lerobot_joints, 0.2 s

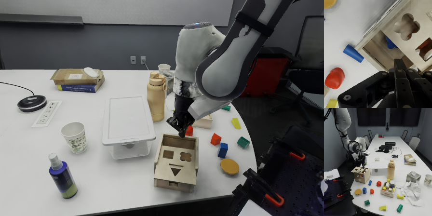R joints 7 20 7 -144 -8 163 27, 442 121 185, -2 0 -100, 14 99 0, 0. Camera 180 496 611, 57 -59 -58, -70 -72 4
{"j1.pos": 6.8, "j2.pos": 20.0, "j3.pos": 6.7, "j4.pos": -143.6, "j5.pos": -7.6, "j6.pos": 163.2, "j7.pos": 27.2, "grip.pos": 0}

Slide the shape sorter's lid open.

{"j1.pos": 8.7, "j2.pos": 22.4, "j3.pos": 4.8, "j4.pos": -142.3, "j5.pos": -9.3, "j6.pos": 165.0, "j7.pos": 29.2, "grip.pos": 0}
